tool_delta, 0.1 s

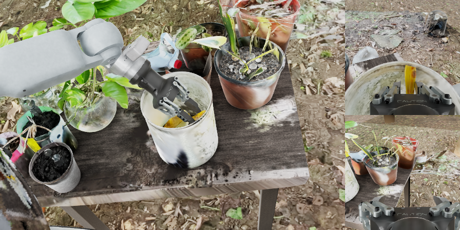R 309 598 387, -20 58 79, 97 2 23, 101. L -57 702 496, 67 65 -36, -44 -4 -90, 29. Camera 867, -14 80 59, 99 17 0

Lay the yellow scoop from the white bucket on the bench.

L507500493500500500471
